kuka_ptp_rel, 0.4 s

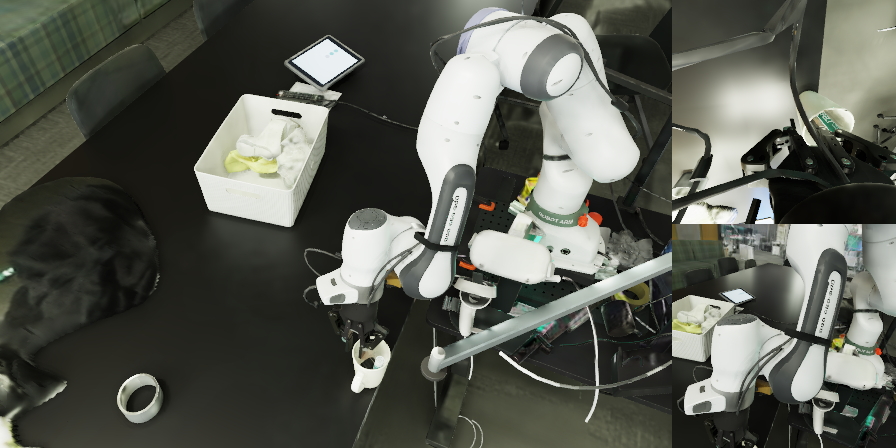R joints 41 31 16 -129 12 168 -44, 288 493 93, -7 24 -97, -99 6 9, 30. Camera 77 1009 1126, 30 -60 -75, -89 -45 0

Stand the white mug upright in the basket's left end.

PTP_REL {A1 0.14, A2 -0.04, A3 -0.11, A4 0.00, A5 0.27, A6 -0.06, A7 -0.20}
GRIP(30.1)
